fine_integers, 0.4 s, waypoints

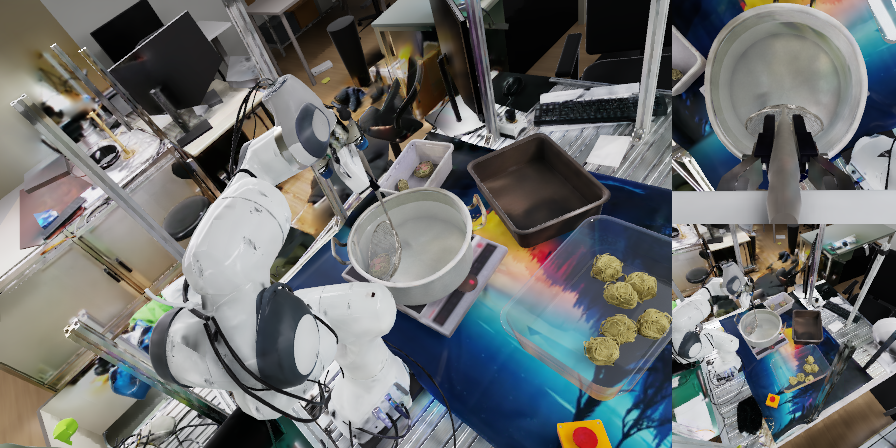R 291 147 386, 25 -14 -96, -52 -85 -1, 12. Camera -93 -518 1006, 26 70 -66, 69 -62 -38
29126,14676,38582,29291,-8238,4332,1200

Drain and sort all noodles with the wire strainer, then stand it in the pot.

34296,11671,37489,30037,-8524,1401,0
